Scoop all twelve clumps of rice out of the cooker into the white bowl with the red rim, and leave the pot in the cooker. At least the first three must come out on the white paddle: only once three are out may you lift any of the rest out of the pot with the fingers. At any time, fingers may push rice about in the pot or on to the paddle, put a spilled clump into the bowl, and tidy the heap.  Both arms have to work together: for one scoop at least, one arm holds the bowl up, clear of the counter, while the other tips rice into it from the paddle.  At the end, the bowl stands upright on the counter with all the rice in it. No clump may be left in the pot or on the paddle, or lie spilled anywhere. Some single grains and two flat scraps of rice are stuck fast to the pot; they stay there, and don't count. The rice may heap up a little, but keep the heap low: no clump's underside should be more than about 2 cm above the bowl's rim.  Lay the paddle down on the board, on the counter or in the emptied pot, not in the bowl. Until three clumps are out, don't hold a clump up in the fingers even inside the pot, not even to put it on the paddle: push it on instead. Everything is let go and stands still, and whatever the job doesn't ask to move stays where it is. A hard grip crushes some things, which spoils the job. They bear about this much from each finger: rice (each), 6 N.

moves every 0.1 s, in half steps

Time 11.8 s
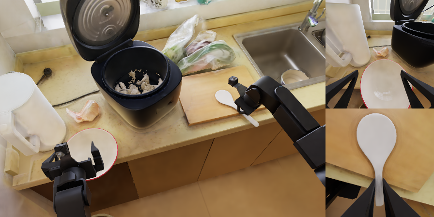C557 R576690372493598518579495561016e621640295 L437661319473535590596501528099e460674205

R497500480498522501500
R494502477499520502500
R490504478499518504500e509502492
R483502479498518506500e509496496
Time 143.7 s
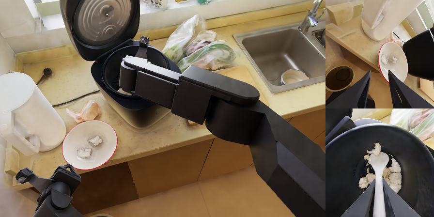C557 R482657387498581559598513486016e542603323 L430673306479563575559447561040e464675205

R498502501
R498504499500496500490
R495508496500494500490
R495512494502494501490
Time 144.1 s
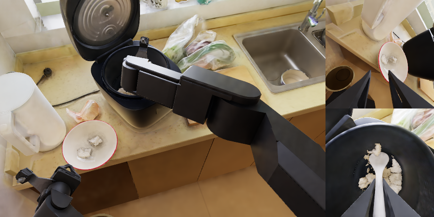C557 R482658387497581559598513487016e542603323 L430673306479563575559447561040e464675205

R495514494502494501490
R497514495
R496508493
R496508491
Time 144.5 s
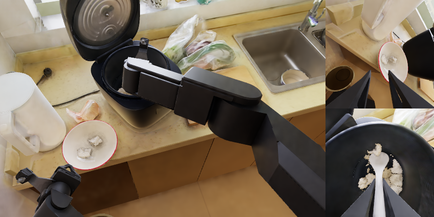C557 R482658387496580559598513489016e543604323 L430673306479563575559447561040e464675205

R496508493
R500500500500500500490
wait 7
R498506499
R499514498502498499490
R497516497
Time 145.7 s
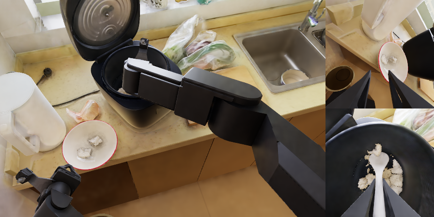C557 R482659387496580560599513489016e543604323 L430673306479563575559447561040e464675205

R495518494502496499490
R498520493
R496520491
R498516491500494500490
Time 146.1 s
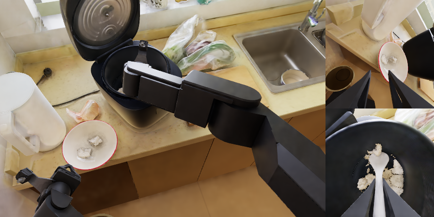C557 R481660387495578562599513491016e543605323 L430673306479563575559447561040e464675205

R498514491498494499490
R500514494498494499490
R496512491500494500490
R500512494
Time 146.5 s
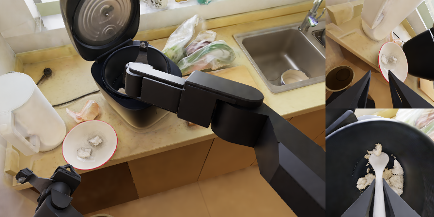C557 R482660387494578562599513493016e545606323 L430673306479563575559447561040e464675205

R498512491
R498512493
R496512493
R500500500500500500490
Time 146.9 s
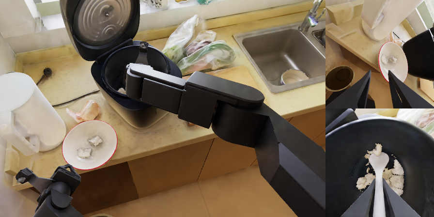C557 R481661387493578562599513494016e545606323 L430673306479563575559447561040e464675205

R500500500
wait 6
R494486498501500490490
R488474497502498478490
R485462496506498481490
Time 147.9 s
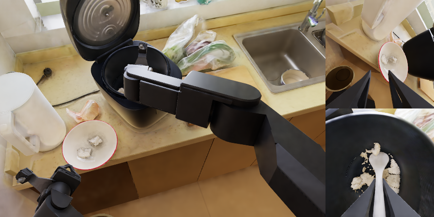C557 R483661386501578562600504494016e543604323 L430673306479563575559447561040e464675205

R476448497510494493490
R485458496515492500490
R488466490518490501490
R496472491514490502490
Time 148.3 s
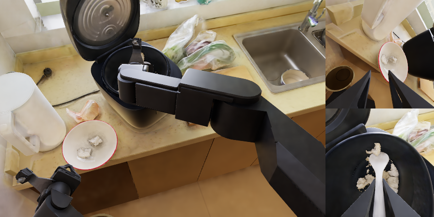C557 R481654386500572570600502498016e543602323 L430673306479563575559447561040e464675205

R500474494508492500490
R500476492512492501490
R501478490518490501490
R499480487520488502490
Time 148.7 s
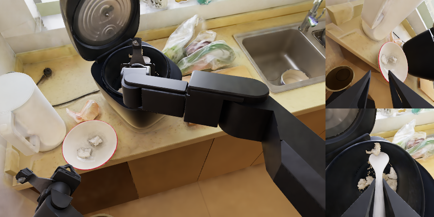C557 R482649385496563577600502503016e548603325 L430673306479563575559447561040e464675205

R503486488518490501490
R501488490512490501490
R498492491508492502490
R500498494504496501490
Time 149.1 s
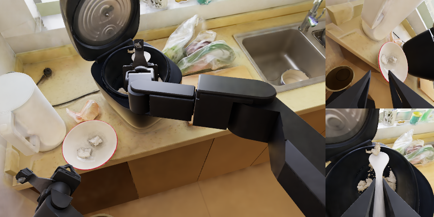C557 R483647384492556583600503508016e552605325 L430673306479563575559447561040e464675205

R498502493
R497504495
R497502495
R499504496
R497504495
R499504496
R499504498
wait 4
R498500501500504506490
